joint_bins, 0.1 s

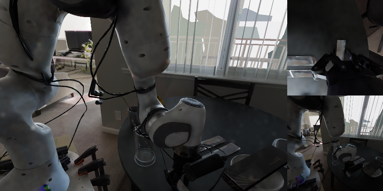R joints -42 28 11 -140 -20 165 -95, 416 -215 10, 0 0 -100, -99 14 0, 52. Camera 52 -504 562, 51 76 -39, 83 -56 1

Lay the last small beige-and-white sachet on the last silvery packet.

128 128 128 128 128 128 128 139
